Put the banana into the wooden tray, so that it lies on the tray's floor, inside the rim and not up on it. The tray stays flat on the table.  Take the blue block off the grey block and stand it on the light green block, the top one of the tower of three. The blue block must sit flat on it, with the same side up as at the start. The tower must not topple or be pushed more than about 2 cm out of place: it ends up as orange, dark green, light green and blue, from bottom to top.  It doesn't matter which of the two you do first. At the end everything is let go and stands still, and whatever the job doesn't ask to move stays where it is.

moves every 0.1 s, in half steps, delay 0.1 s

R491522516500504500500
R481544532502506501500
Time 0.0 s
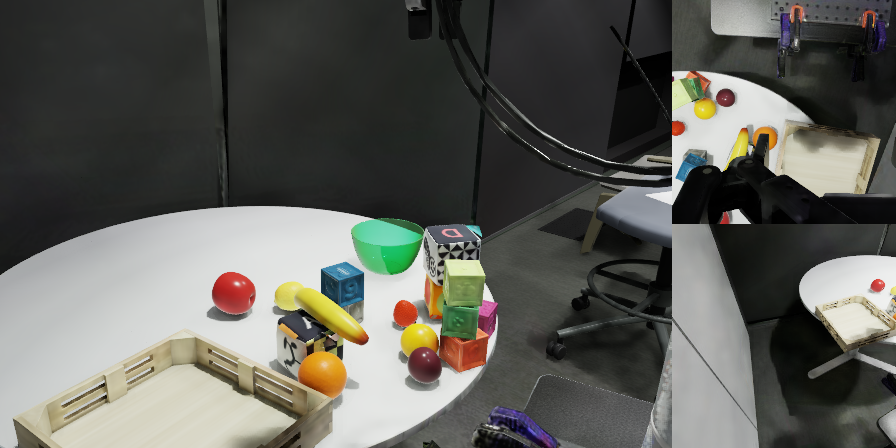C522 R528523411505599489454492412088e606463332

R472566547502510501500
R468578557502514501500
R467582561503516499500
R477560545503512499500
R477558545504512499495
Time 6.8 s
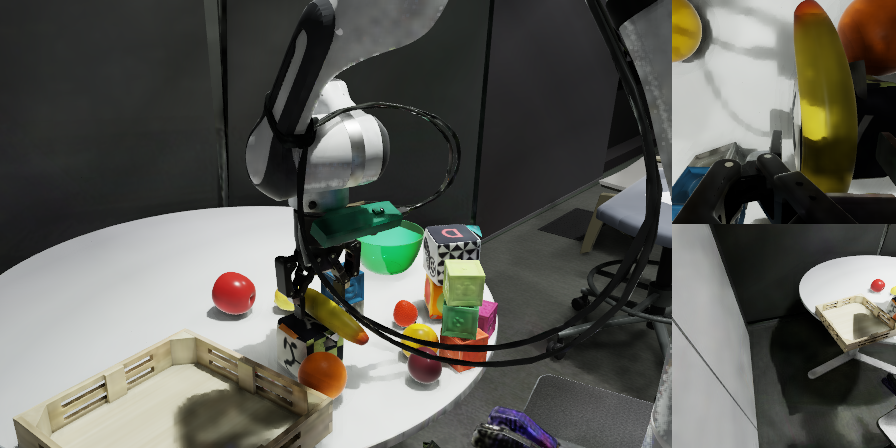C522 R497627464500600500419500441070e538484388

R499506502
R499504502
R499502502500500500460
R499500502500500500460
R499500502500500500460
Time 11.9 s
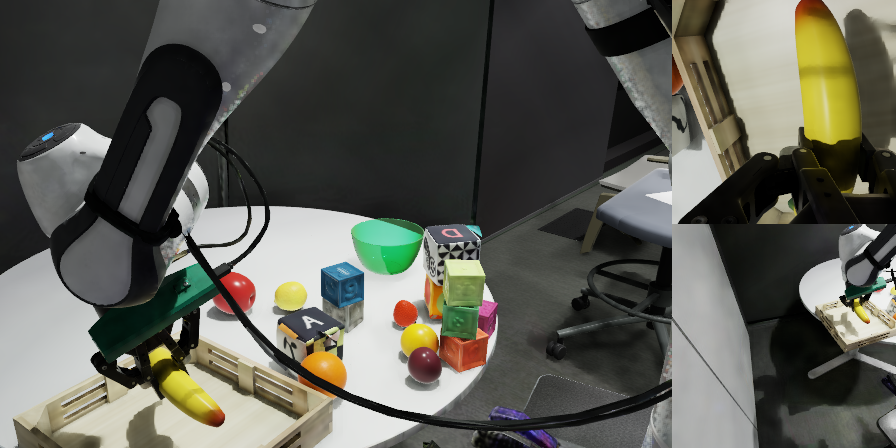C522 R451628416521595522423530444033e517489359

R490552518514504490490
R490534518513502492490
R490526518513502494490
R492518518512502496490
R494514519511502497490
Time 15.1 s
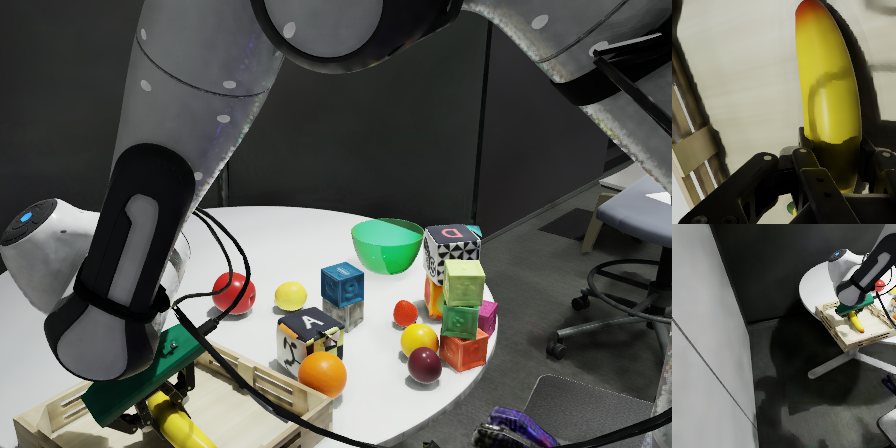C522 R449644418527592528424538447037e508502359

R501498498499500502529
R501498498499500502520
R501498498499500502512
hold
hold
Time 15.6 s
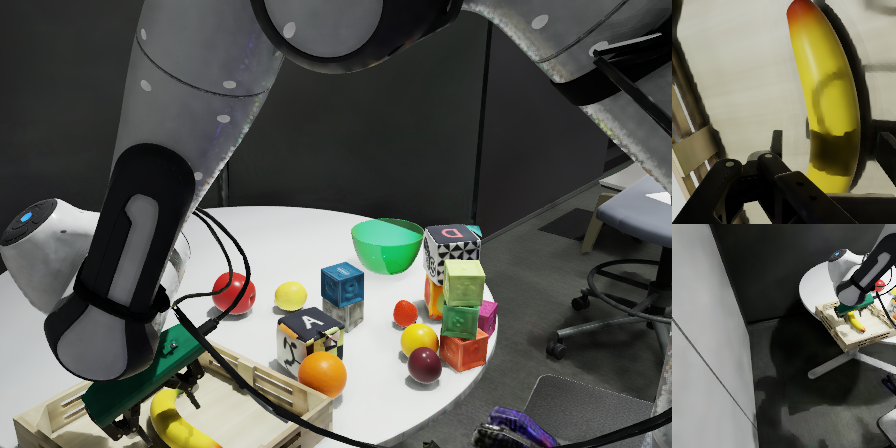C522 R449644418527592528424538447070e509502359

hold
hold
hold
R505500497
R505500497
R503500499
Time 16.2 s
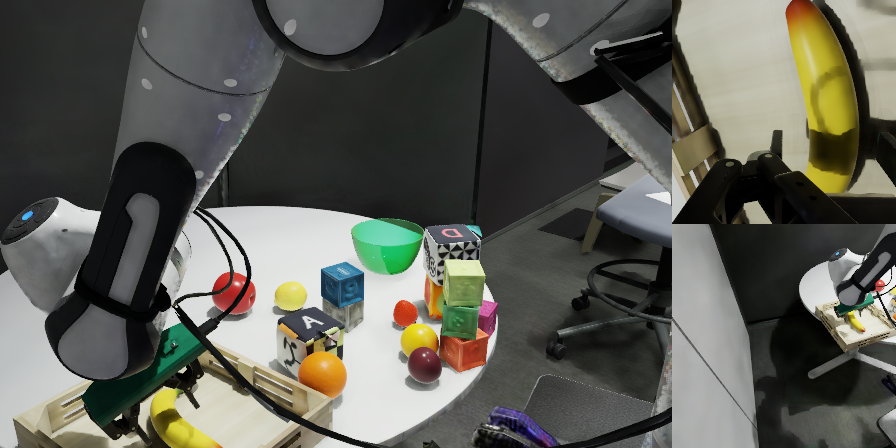C522 R449643418526592528424537447070e509502359

hold
hold
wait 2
R497472497
R492444493
R491398489
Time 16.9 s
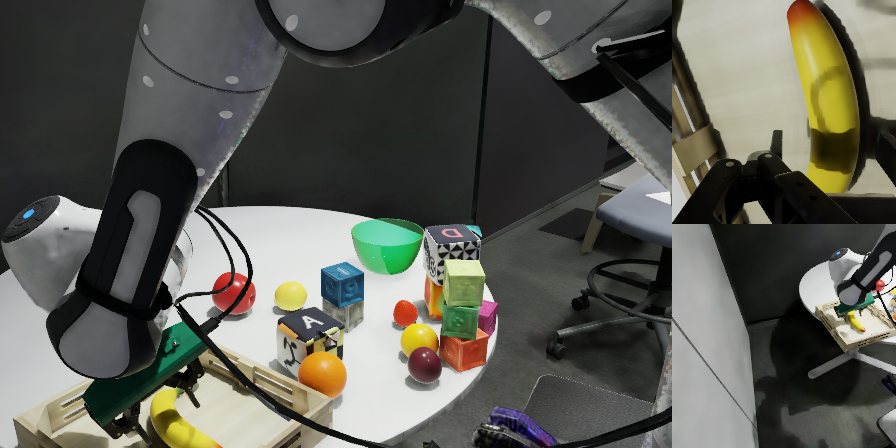C522 R449642418525593528423537447070e510500359

R494364485496500499500
R516350508493500502500
R540350530491498503500
R562388554488498504508
R575428565486498504508
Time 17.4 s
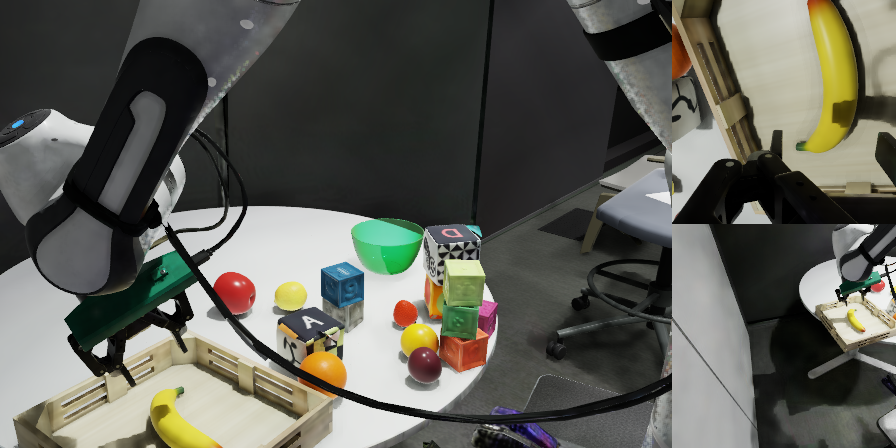C522 R448617422521594526421532448071e519487359

R577460568486498504506
R556482546489498503500
R548494546490496505500
R545498549489496507500
R547498560489496509500
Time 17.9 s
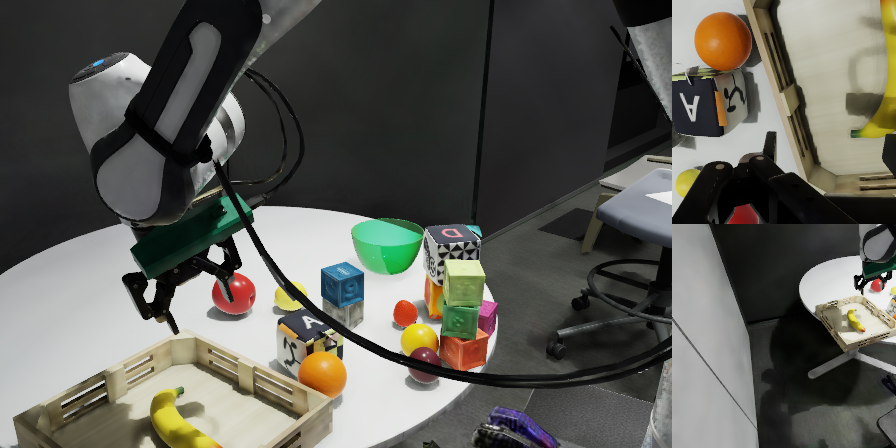C522 R460612433520596521420528446078e527480364

R539496553489496507500
R542494558489496509500
R542494558489496509500
R546494564488496511500
R536496550491496509500
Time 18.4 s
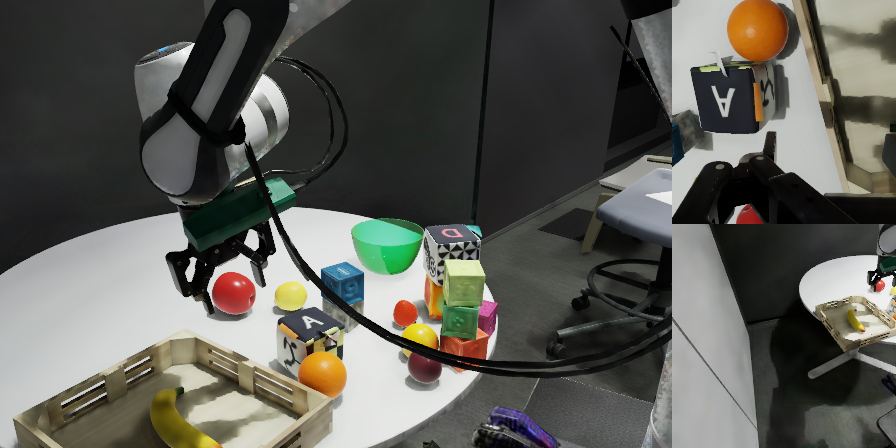C522 R471611446515598516419521445078e532478370

R537496552491496509500
R537496554489496509500
R541496562488496511500
R531496552491496509500
R531494559491496509500
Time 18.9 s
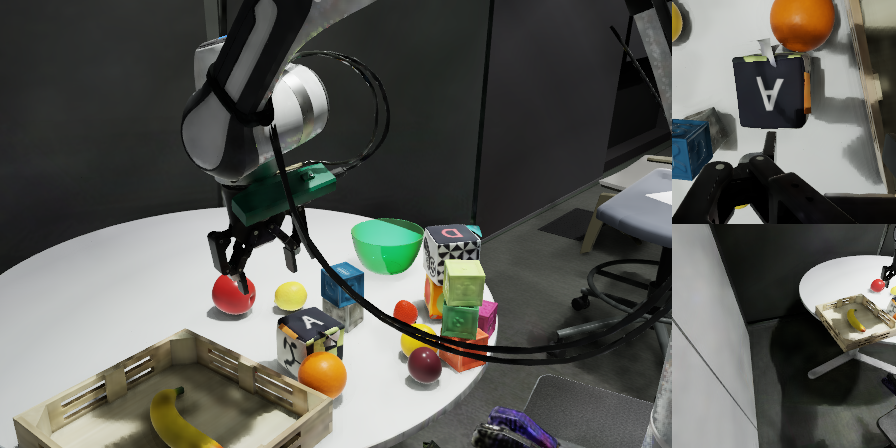C522 R480611456511599511418515444078e536478375

R530494561491496509500
R534494570490496511500
R524494561491496509500
R527496566491496508500
R528498568489496507500
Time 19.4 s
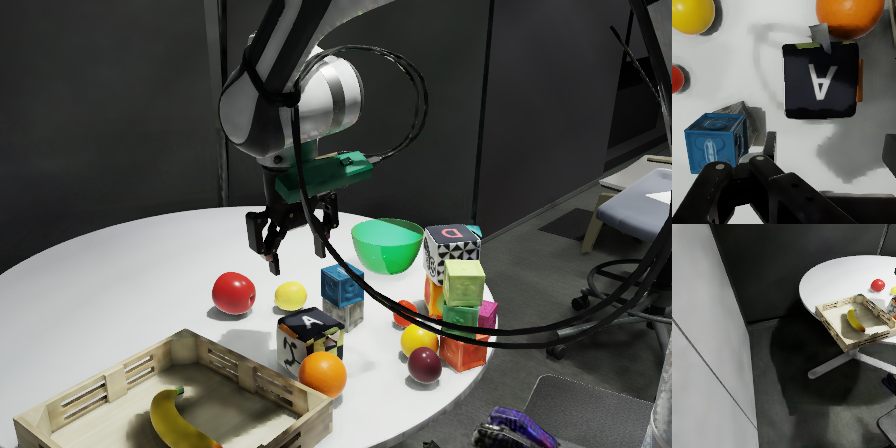C522 R490609468505600507418508444078e541478382

R532502574489496507500
R525506565490496505500
R525514570490496505500
R523518569490496505500
R523522571490496505500
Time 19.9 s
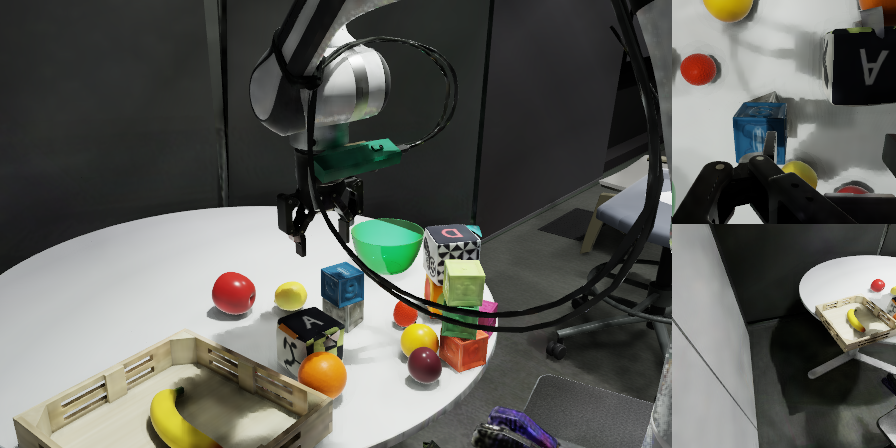C522 R499607478502600504417504444078e544479386

R522522568491496503500
R508520551493496502500
R499526542493496502500
R493530534495496503500
R492534531495496503500
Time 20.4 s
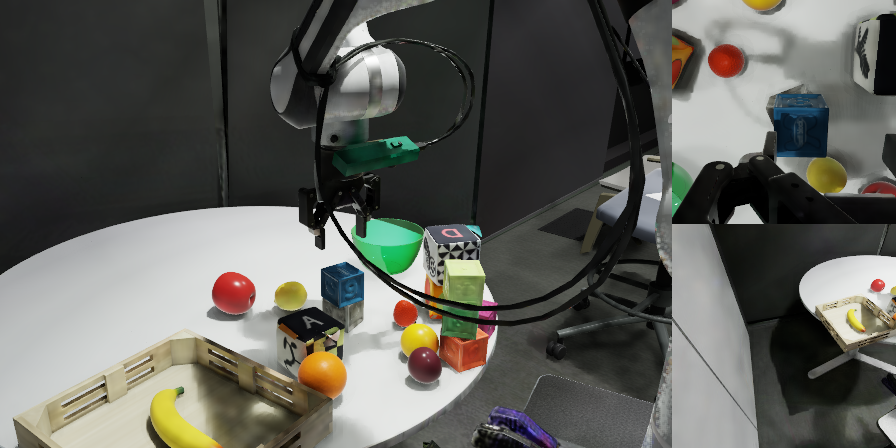C522 R505609487501600502417502444078e545482392

R494534530495496503500
R494530530495496503500
R492528529497496503500
R492526529
R491526527
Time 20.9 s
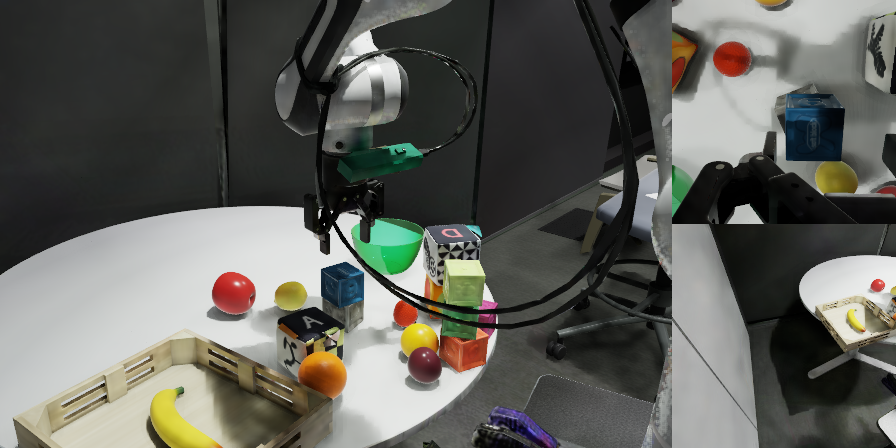C522 R507612489501600501417502444078e545485394

R489526526
R488522523
R485520520
R483516520
R483514520
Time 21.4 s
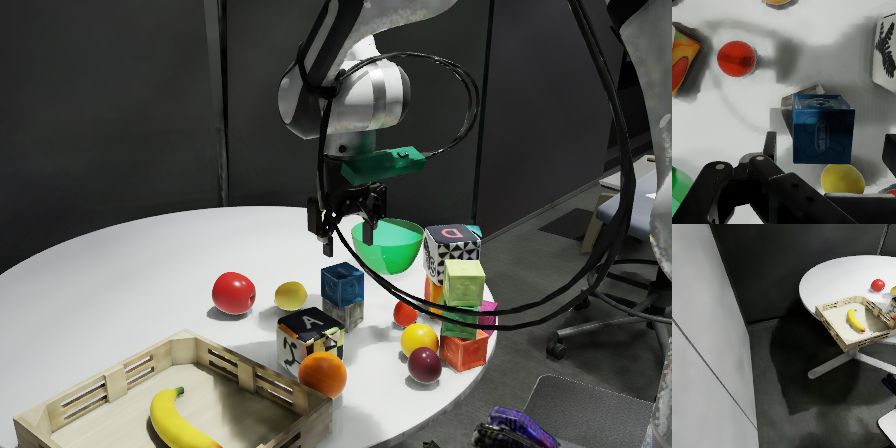C522 R508614490501600501417502444078e545486396

R484514518
R484514518
R487514515
R492510512
R496506507
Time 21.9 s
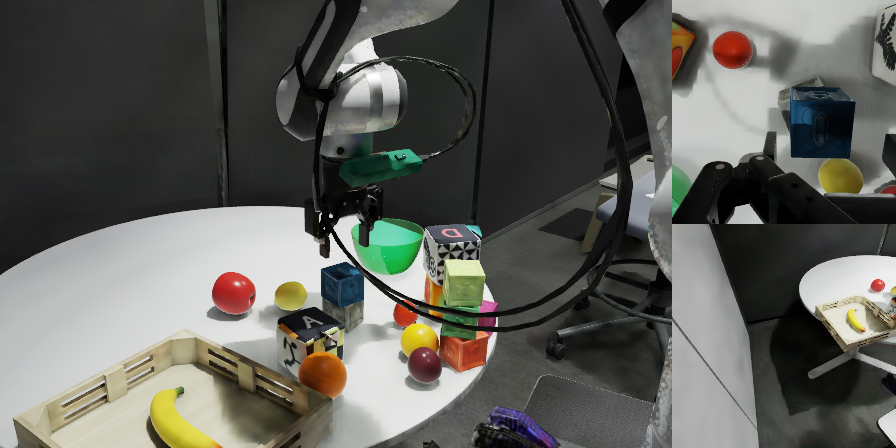C522 R506616492500600501418500442078e544488397

hold
R499496496
R500494494
R502494494
R502496494
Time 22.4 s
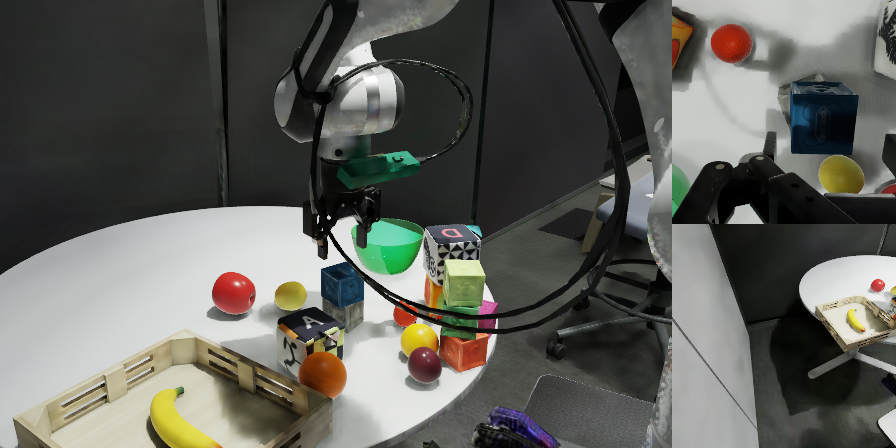C522 R506616493500600500418500442078e544489398

R502496494
R501496496
R501496496
R501496496
R501496496
R503518497
R504536495
R504550495
R503546499
R500548506
R499546510
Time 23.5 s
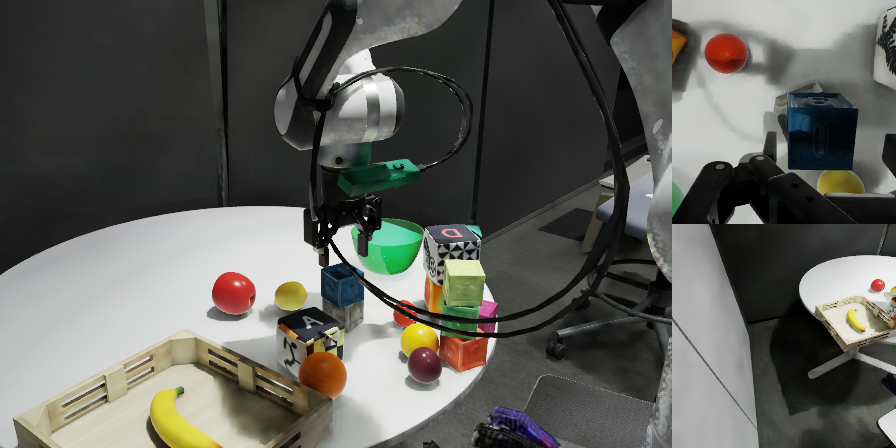C522 R506620491500600498418499442078e543490399

R499544510
R498540512
R498538512
R497536514
R497534514
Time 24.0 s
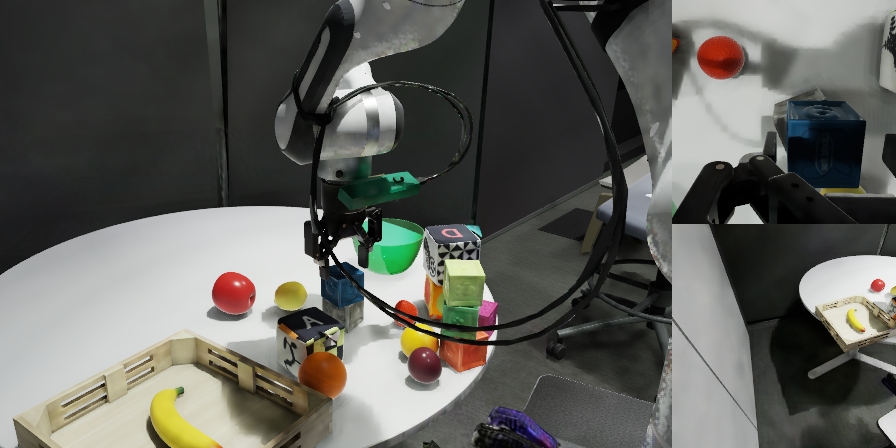C522 R507625491500600498418499443078e542493400

R497532514
R497528516
R497524516
R495520515
R495518515504500501460
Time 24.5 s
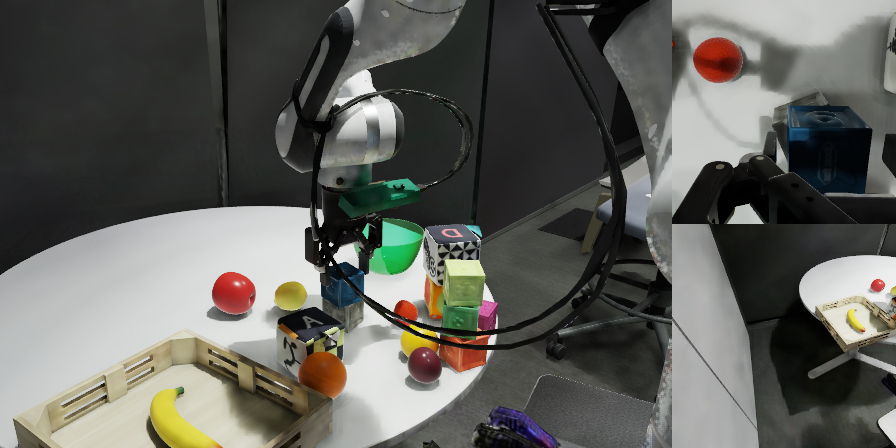C522 R507627490501600498418499443078e542494401

R495516515504500501460
R494516517504500501460
R497516516504498501460
R496512511502498501460
R497508508502500501460
